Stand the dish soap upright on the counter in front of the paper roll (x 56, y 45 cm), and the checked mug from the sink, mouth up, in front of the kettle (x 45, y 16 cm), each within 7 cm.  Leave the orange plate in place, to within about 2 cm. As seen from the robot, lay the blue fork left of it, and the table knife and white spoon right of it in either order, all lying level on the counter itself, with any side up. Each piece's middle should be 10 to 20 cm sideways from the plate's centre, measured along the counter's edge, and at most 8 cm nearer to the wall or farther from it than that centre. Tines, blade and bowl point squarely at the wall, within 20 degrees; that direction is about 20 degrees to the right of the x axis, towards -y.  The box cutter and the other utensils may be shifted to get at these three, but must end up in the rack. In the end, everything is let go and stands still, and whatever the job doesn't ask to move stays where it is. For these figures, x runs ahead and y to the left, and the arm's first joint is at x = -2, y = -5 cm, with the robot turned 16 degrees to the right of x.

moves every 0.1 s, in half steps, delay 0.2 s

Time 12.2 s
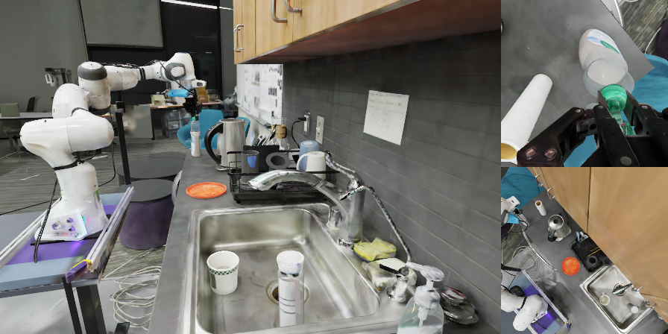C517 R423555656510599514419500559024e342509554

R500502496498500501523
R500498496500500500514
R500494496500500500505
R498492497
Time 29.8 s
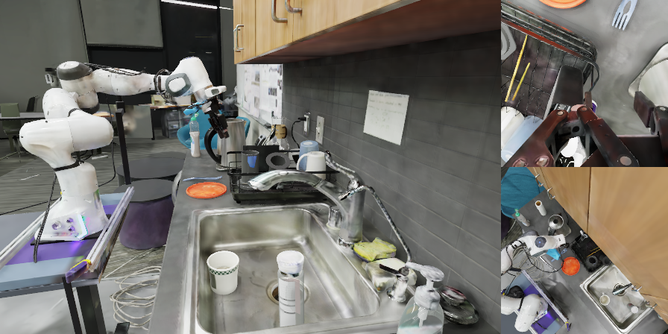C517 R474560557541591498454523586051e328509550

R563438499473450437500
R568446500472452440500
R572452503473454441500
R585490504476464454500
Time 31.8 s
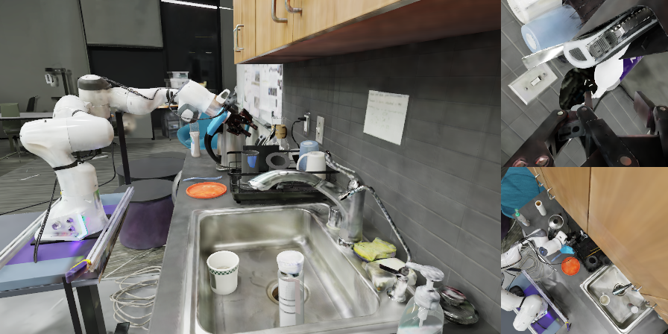C517 R504555561582556512446567551051e338522558

hold
R512510500
R525518499
R539528499
R550532498
R553532495
R552530497
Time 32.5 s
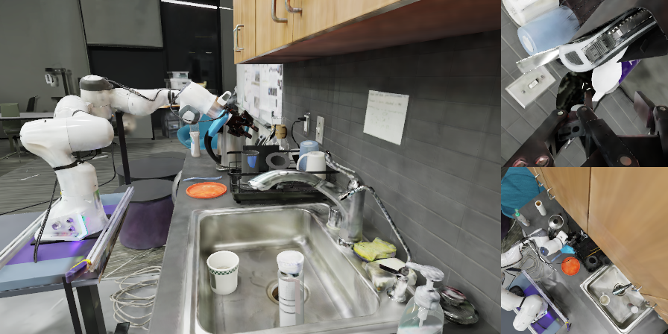C517 R506558562581557512446566553051e340522558

R543526497
R536522497
R529518498
R525516499
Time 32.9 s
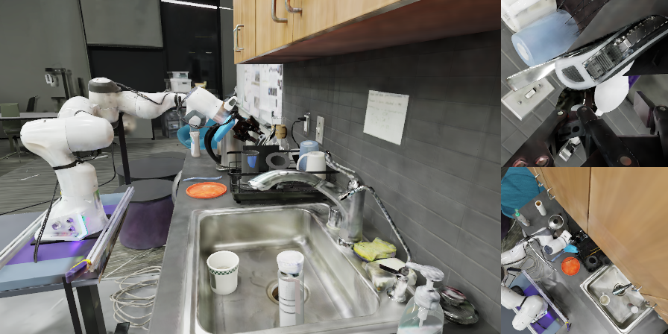C517 R512563560581557512446565554051e346525560

R519510500
R514504501
R510498501
R508496502
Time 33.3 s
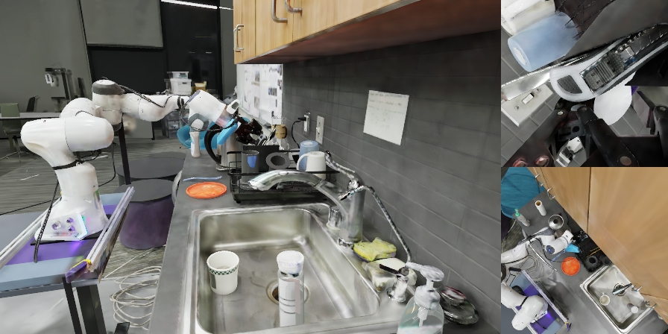C517 R515566560581557511446565553051e349527560

R508496502498496497460
R507498500499496498460
R507498500499498498460
R504500500500498500461
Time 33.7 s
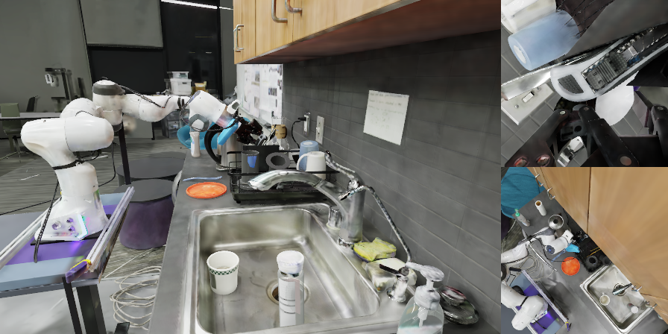C517 R515566560582557512447566553043e349527560

R504500500500500500461
R503502501500500500461
R503502501
hold
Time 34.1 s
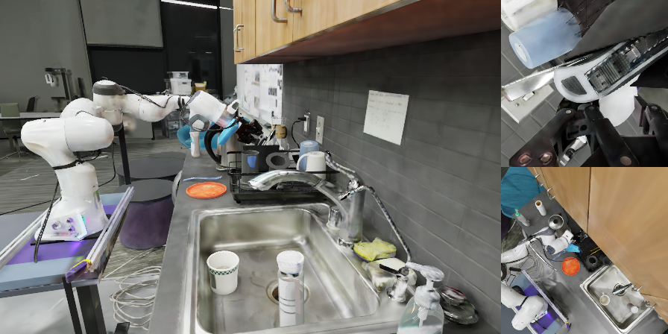C517 R515566560582556512447567552039e350527560

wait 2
R503482505
R506464513
R508436521
R508414525
R508390533
R507380538
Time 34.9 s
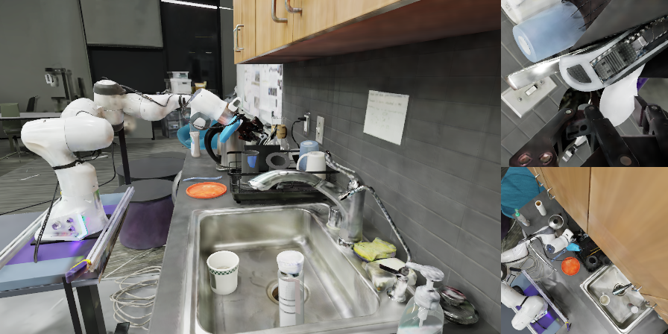C517 R517560562583555512448568551039e351526560

R493376535506502513490
R480376529507504519490
R445406506507510535490
R413440485508514547490
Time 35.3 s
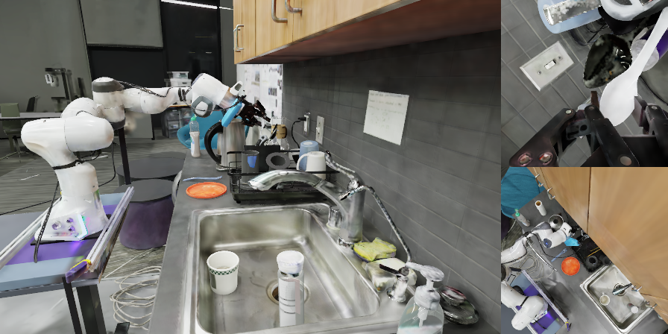C517 R519545568583555511448569550039e351523560

R405472476509514546490
R409490474509514541490
R432506476509510530490
R450512476506508522490
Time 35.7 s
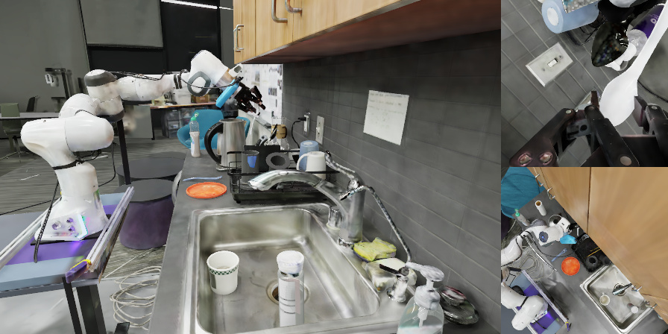C517 R512533568574567507440560553039e349516558

R463514478505506516490
R469512479505506511490
R470510481505506511490
R469508484504506510490
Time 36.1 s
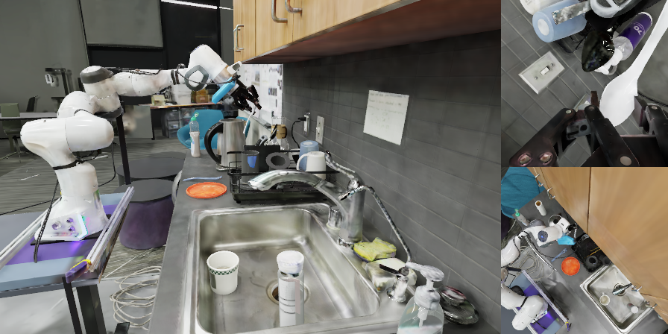C517 R508533567570571507438556555039e347513556

R471506487504504510490
R480500494504502507490
R488498496
R496498498
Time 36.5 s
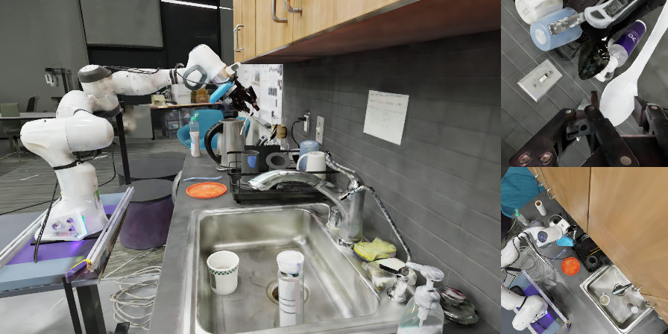C517 R505535565567574506437553557039e346511556

hold
R504500500
R505502501
R505502501
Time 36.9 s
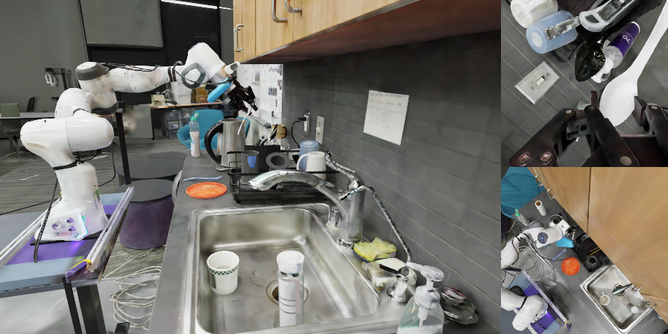C517 R504534565566575507436551558039e345509555

R505502501
R505502501
R505502501
R505502501
R505500501
R505498501
R505498501
R504498500
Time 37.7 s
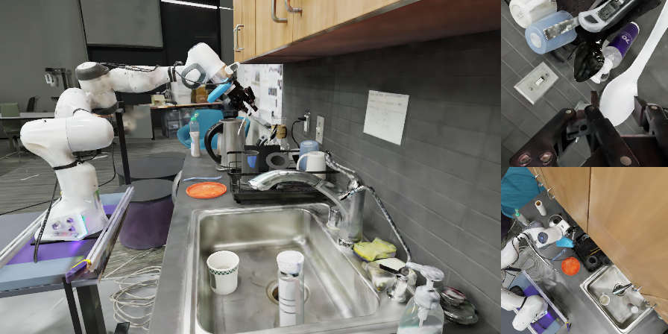C517 R504535565566575507436551558039e345509555

R504498500
R504498500
hold
hold
hold
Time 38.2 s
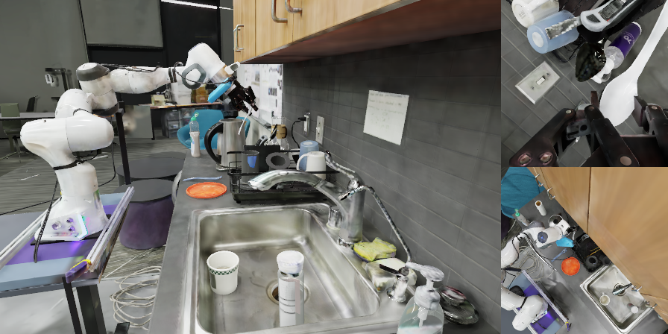C517 R505534565566575506436552557039e345510555

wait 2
R475502485500502504490
R451504469501502509490
R407510440502506518490
R369514416502508527490
R349526391502512534490
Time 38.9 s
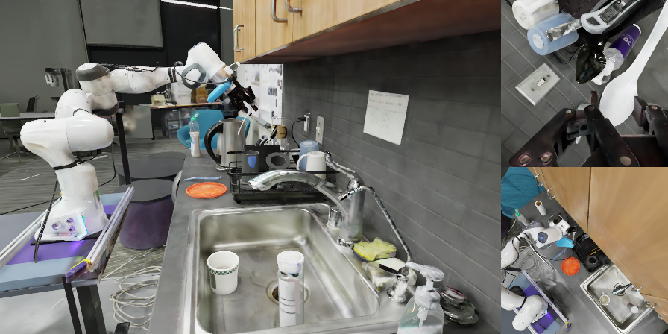C517 R502535563564576505436550558039e342509554

R342538376504512537490
R361562360503514540490
R379580351504514542490
R408600345505514544490
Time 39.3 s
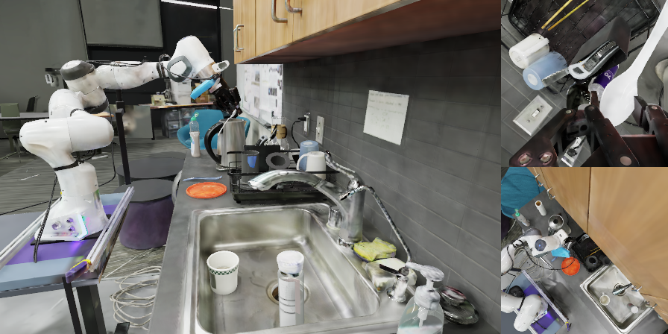C517 R485537549554584502433541561039e334507551

R428610344505510544490
R443616345507508545490
R451616347507508545490
R457616348508508544490
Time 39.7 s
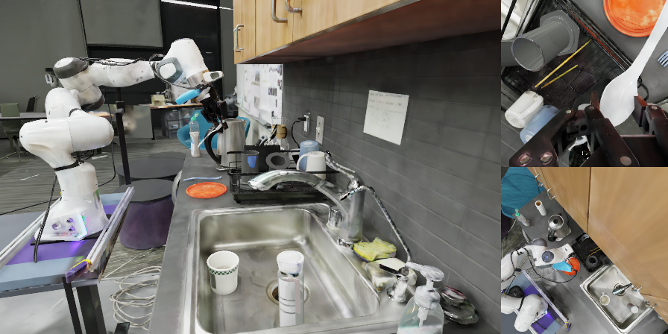C517 R473549526537593497433529568039e332504549

R460618354508506544490
R460622362508506544490
R462626369510504543490
R476644395509502534490
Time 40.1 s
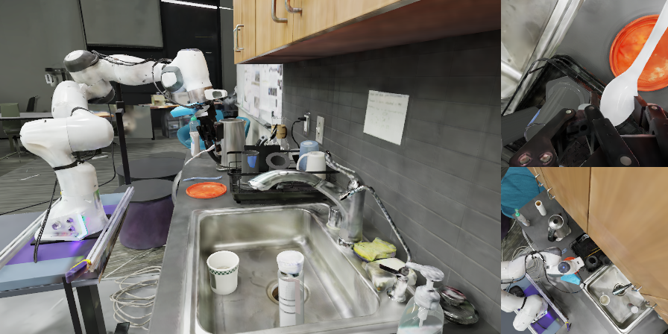C517 R468566498516599496434514574039e347497548

R489660420508498525490
R502660454507496515490
R510652482507494507490
R513620506507494500490
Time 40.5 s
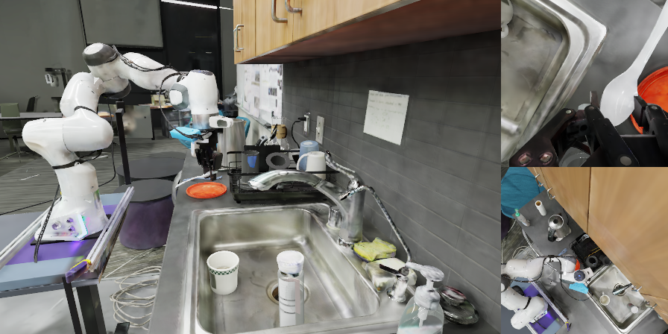C517 R466588480500600497436503577039e365492544

R513592518506494499490
R511554522505494497490
R509528523505494497490
R505512520507494496490
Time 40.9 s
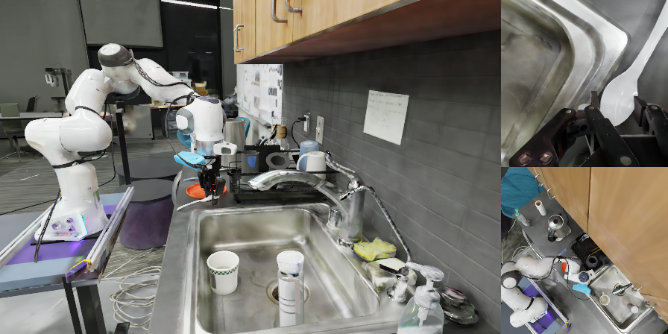C517 R467603479498600497436501577039e375493543

R503510517507496496490
R502510515507496496490
R502510515507496496490
R499510514506496499490
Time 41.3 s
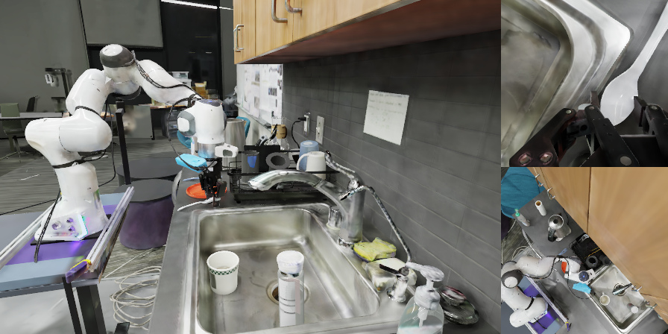C517 R467604479499600497435501576038e376493543

R496508509
R494506506
R495504503
R496502500
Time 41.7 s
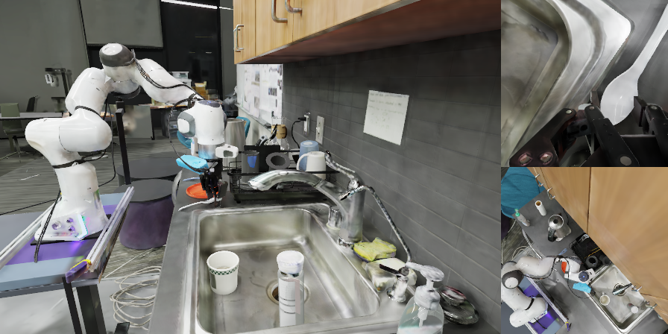C517 R468605481500600499434500575038e376492542

R495502499
R496500498
R498500497
hold
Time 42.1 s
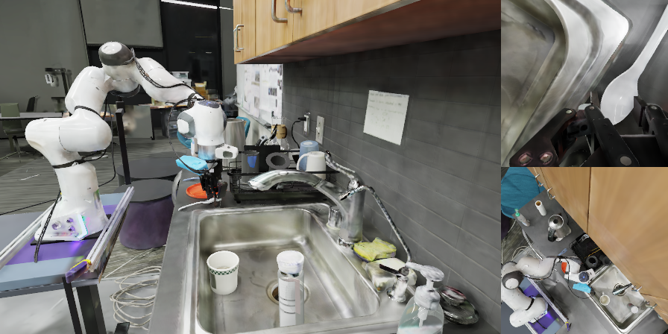C517 R468605481500600501434499575038e376491541

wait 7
R498500497497500499514
R499500498497500499510
R499500498497500499510
hold
hold
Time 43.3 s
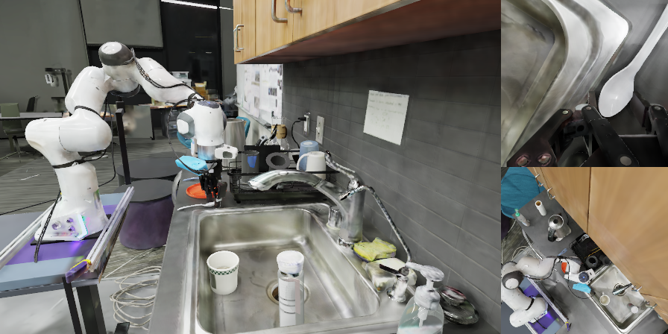C517 R467605481500600501434499575046e376491541

hold
hold
hold
hold
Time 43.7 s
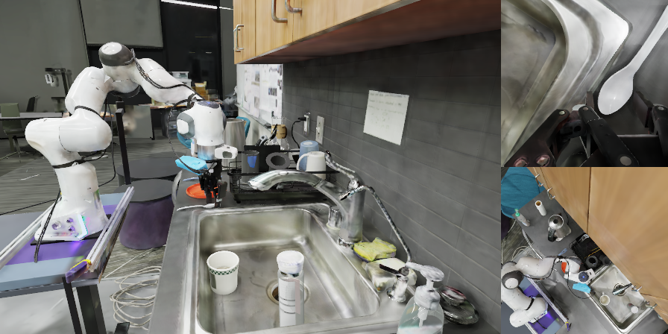C517 R467605481500600499434500575048e376492541

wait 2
R497472499
R492444498
R487404506502504496500
R479374515505506497500
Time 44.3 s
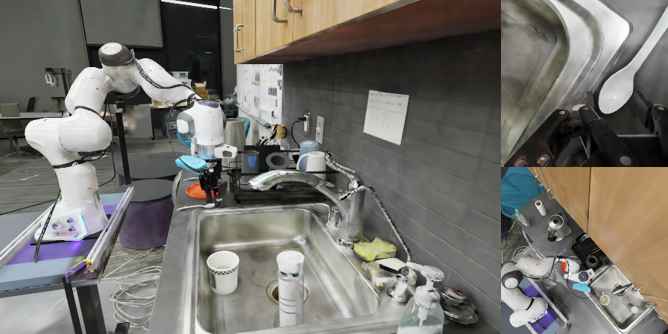C517 R468604481501600499434501575048e374492542

R484362543511516487488
R489360563513524478488
R498382585516532469490
R507402599518538461500
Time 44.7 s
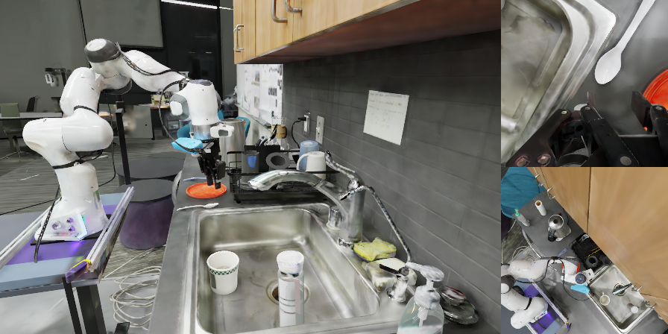C517 R469586484509600503438504578041e364489542

R515420606520544455500
R521426600517546452500
R524426593516548450500
R525426590517550447500
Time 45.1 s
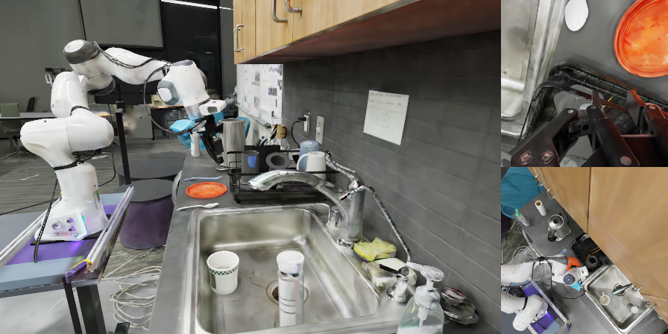C517 R473569501532594511453505588036e345491543

R525424588517550447500
R528426588518550449500
R530430587518550449500
R534430587518550449500
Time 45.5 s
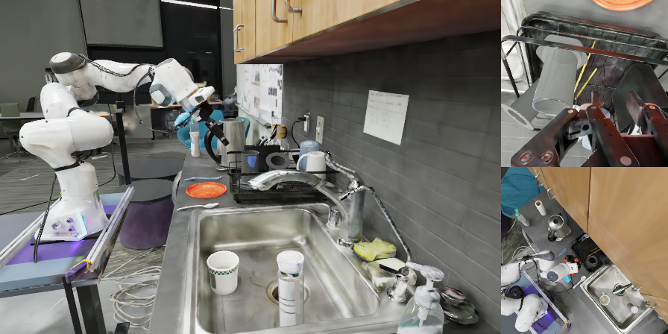C517 R479554520562578511480503598036e326504547

R547434588518548449500
R559436593518548449500
R592460582517544452500
R623482568516540457500e601576562
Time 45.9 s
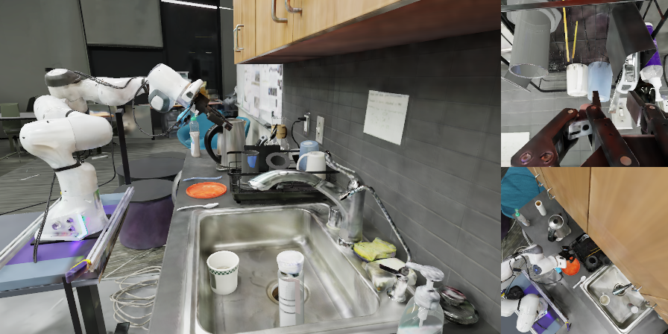C517 R483542535582557501503494600036e318519550

R648516536510530470500e642540563
R663540510508522483500
R644540494506512494500
R620532493505506497500
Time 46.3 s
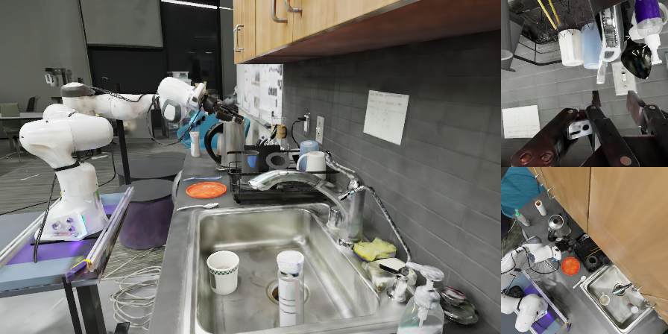C517 R495541544591541491516487598036e325530555

R575516501e581480514
R542508512e544476503
R520506518
R509506518
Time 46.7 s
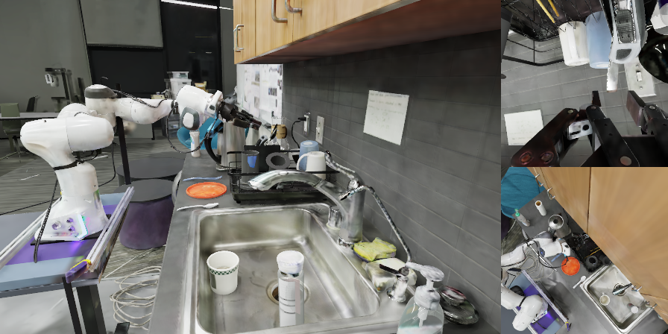C517 R511545540591538487521484596036e342532560

R508504514500496504500
R508506509500496504500
R509506506501498506500
R508504505
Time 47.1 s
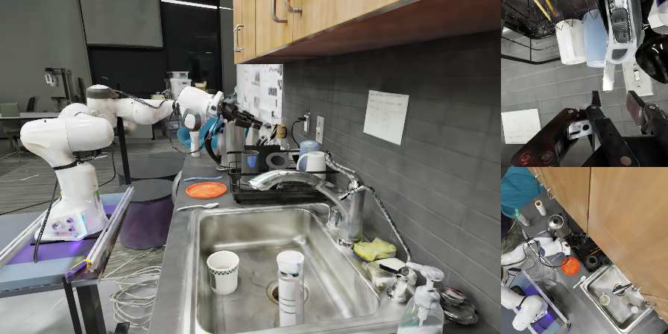C517 R511545542592537487520484597036e343531560

R507502500
R506500499
R505500497
hold
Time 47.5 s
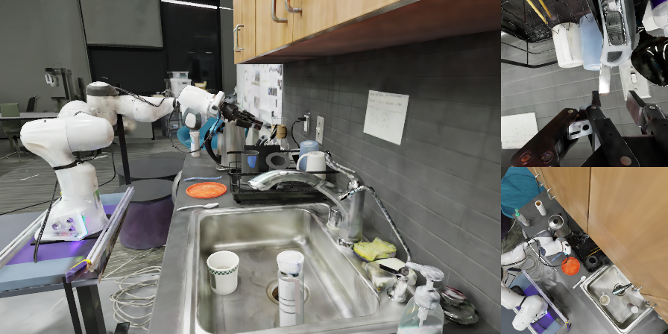C517 R512546543591539489519483597036e343528560

hold
hold
hold
hold
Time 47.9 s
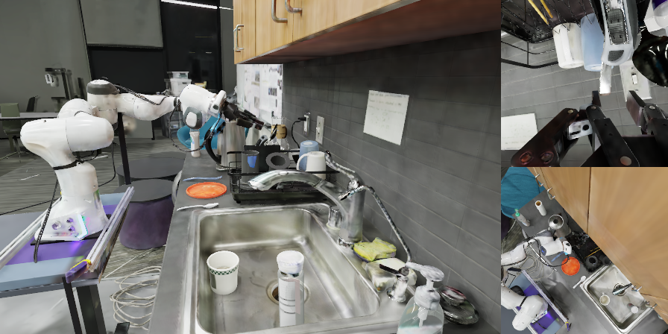C517 R513546543591540489519484597036e344527560

hold
hold
R520510495
R542520493
R564528489499500498500
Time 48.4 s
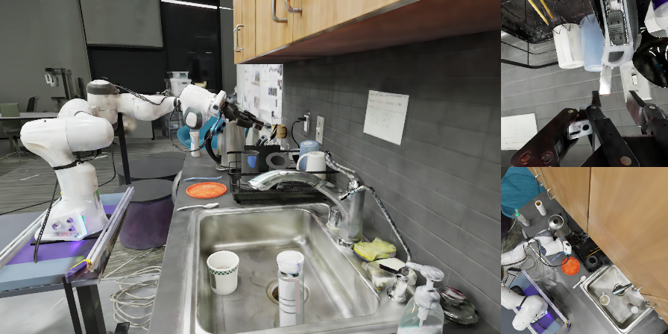C517 R513546543591540489519484597036e346527560

R578530485
R577526488e582518504
R570524492497498495500e575514501
R548514501497496495500
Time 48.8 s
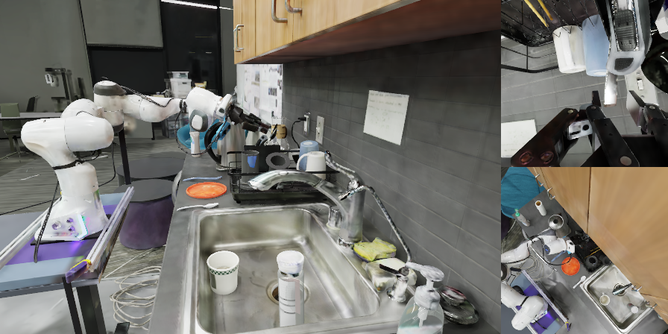C517 R521551540590541487521484596036e353528561

R527506507500496496500
R511500510
R504498510
R500498507499496498464
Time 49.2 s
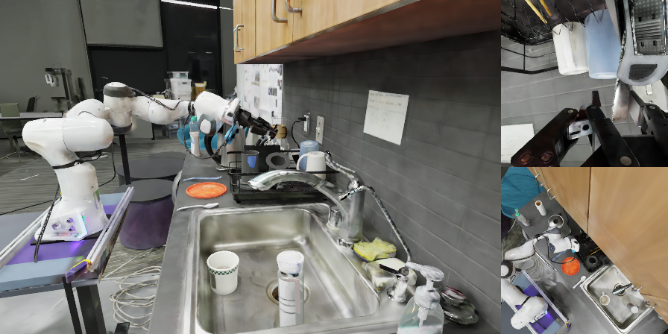C517 R527553539591540487521484597036e360529561

R500500504499496498464
R499500503499496498468
R499500503500498500477
R500500500500498500482
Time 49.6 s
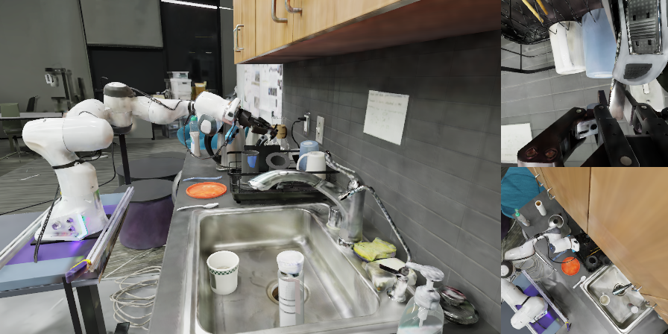C517 R527552540591539488519484597017e360529561

R500500500500500500483
R500500500500500500483
hold
hold
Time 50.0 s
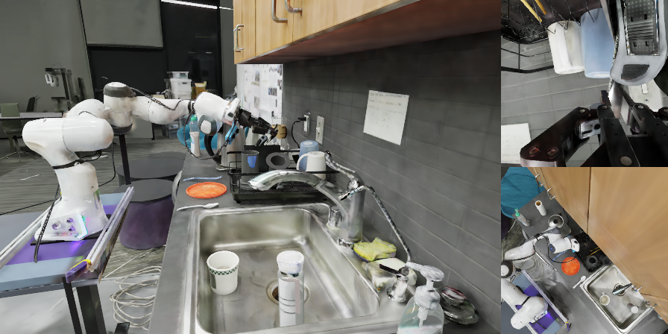C517 R527552540591539489519484597017e360529561

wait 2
R510482494
R520464490
R535440484
R546420476
R556408473
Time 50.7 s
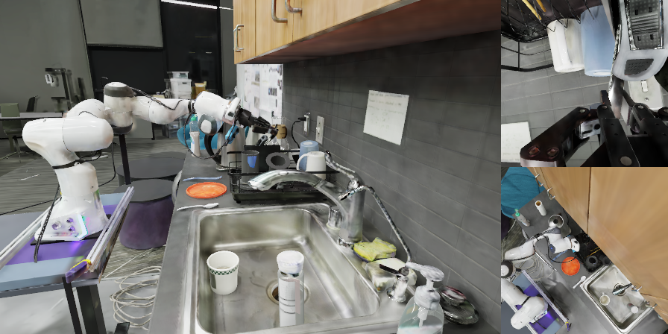C517 R528550540592538488519485597017e362528560

R561402470
R561400470504500507490
R561400470504500507490
R553416475506500506490
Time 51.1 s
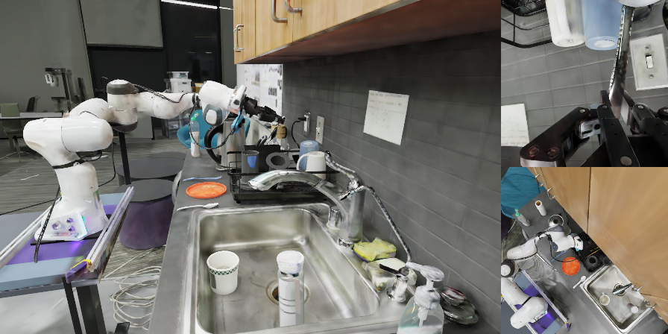C517 R535538537592537488519486597017e366526559

R542434481506500506490
R528460488505500504490
R516480495503500505490
R507492500503500505490
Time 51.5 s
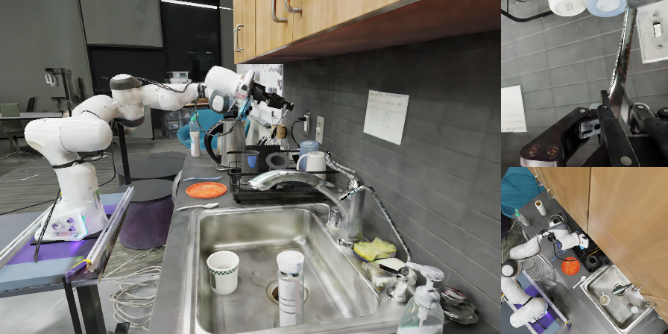C517 R543525533592537488519486597017e373521557

R501498502503500505490
R501498502504500507490
R502498499504500507490
R502496499503500505490
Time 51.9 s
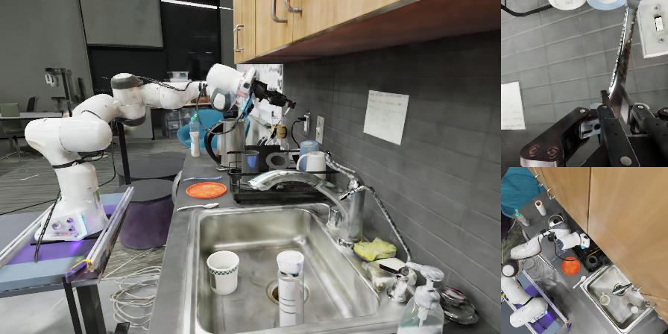C517 R543524533592537488518486597017e375520556

R501494497
R501494497
hold
hold
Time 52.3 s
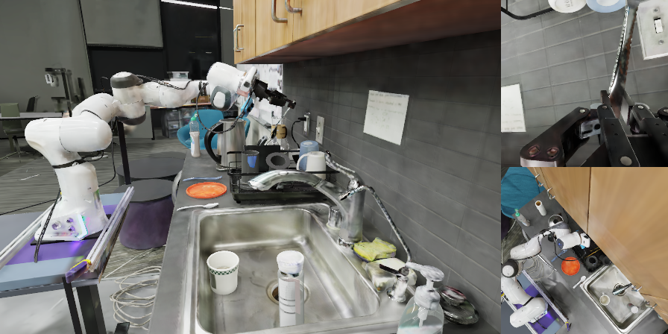C517 R543524533591539488519485597017e375519556

hold
hold
hold
R496492474498500497490
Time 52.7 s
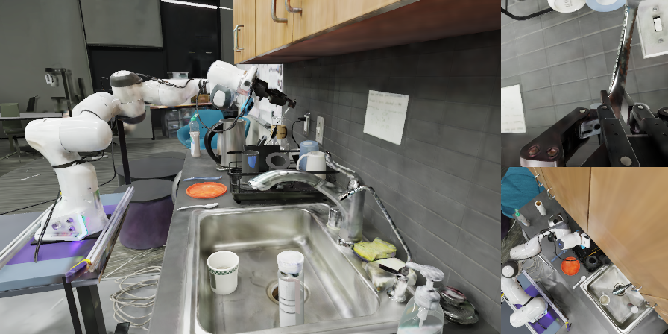C517 R543524532591539489519484597017e375517556

R490482450499502494490
R462470418
R432460396499504498490
R379468412503506512490
R335482444508506528490
R302500471512506539490
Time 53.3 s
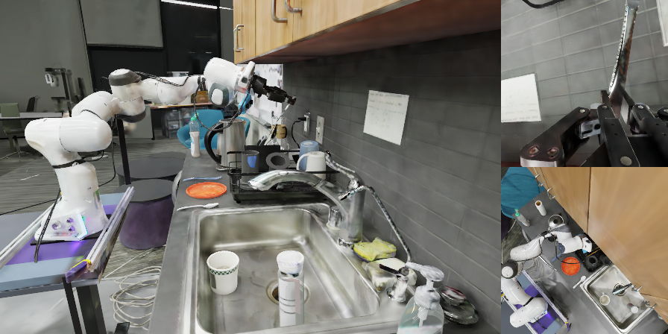C517 R539517519591538484522486596017e370514555

R286512483514510543490
R284526477521518546490
R290534467524528546490
R303544454532544544490
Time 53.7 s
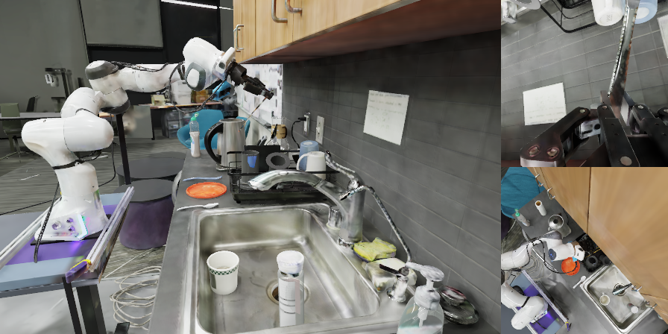C517 R512515516580558484529486595017e351507554

R315550447538558543490
R339558444540570539490
R356560445541578536490
R372562447541580533490
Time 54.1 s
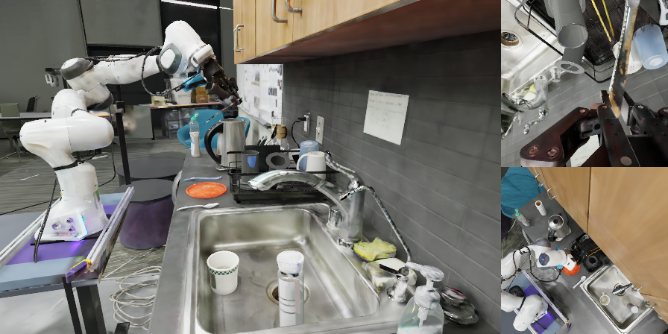C517 R484523510557580482555480581017e337505551

R377562448540580532490
R383564450539582530490
R386564452538584528490
R393568455532588525490
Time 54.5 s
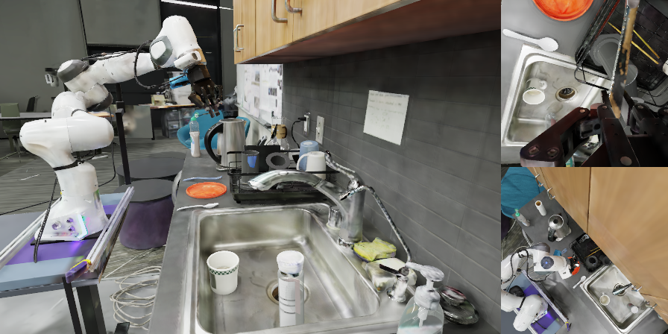C517 R465533502531594484586480547017e336506552

R398572457525592522490
R408576460514596519490
R413580462506596517490
R419582463498598515490
